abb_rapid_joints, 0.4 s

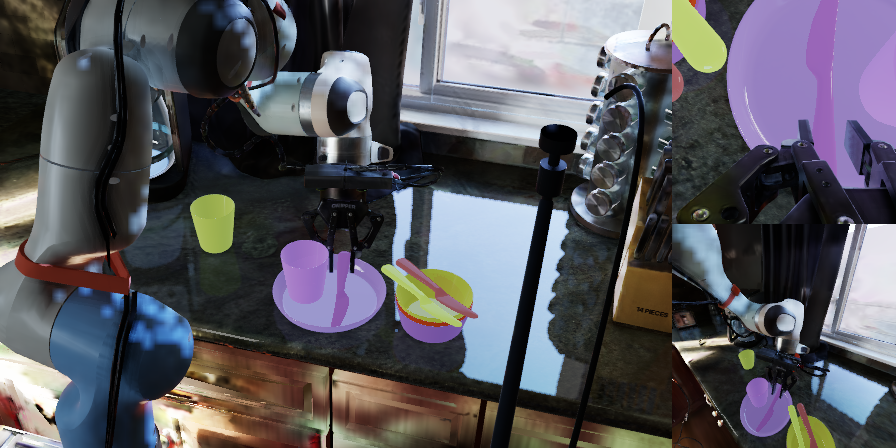R joints -9 19 -4 -117 -11 116 -22, 471 -150 36, -39 -11 -92, -27 96 0, 30. Camera -547 -463 889, 77 25 -59, 30 -95 0
MoveAbsJ [-8.5,18.9,-4.3,-117.4,-10.7,115.9,-22.5], vmax, fine, tool0;
g_MoveTo 30.4;

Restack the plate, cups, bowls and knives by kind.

MoveAbsJ [-8.7,19.2,-4.3,-118.1,-10.6,117.7,-22.8], vmax, fine, tool0;
g_MoveTo 30.1;
